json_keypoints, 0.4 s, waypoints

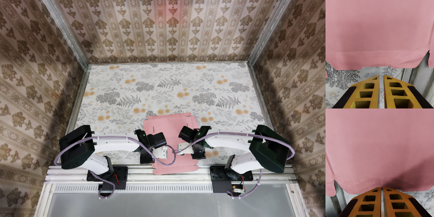R 99 -143 14, 0 0 -100, 100 3 0, 0. L 76 101 19, -3 -4 -100, -100 -8 3, 0. Camera -169 0 946, 50 3 -86, 0 -100 -3
{"right": {"points": [99.7, -143.3, 134.3, 89.3, -143.0, 14.4, 109.3, -142.5, 14.3]}, "left": {"points": [79.0, 105.6, 138.6, 65.8, 99.7, 19.0, 85.7, 101.3, 18.4]}}

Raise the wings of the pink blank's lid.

{"right": {"points": [98.9, -142.3, 129.3, 88.1, -142.3, 9.4, 108.1, -141.7, 9.3]}, "left": {"points": [79.7, 106.0, 133.4, 69.6, 105.5, 13.4, 89.6, 107.1, 13.4]}}
